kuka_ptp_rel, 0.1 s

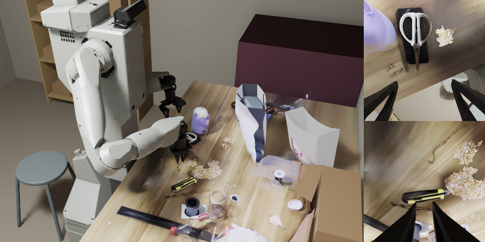R joints -48 -46 85 115 33 -26 79, 384 -89 115, 0 -1 -100, 71 70 0, 27. L joints -38 -9 13 -140 -87 49 96, 218 255 140, 15 -8 -99, -45 -89 0, 90. Camera 884 -1454 1347, -28 78 -56, 94 34 0

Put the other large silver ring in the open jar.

R: PTP_REL {A1 0.28, A2 0.87, A3 1.05, A4 0.43, A5 1.17, A6 -1.01, A7 0.25}
R: GRIP(27.8)
L: GRIP(89.9)
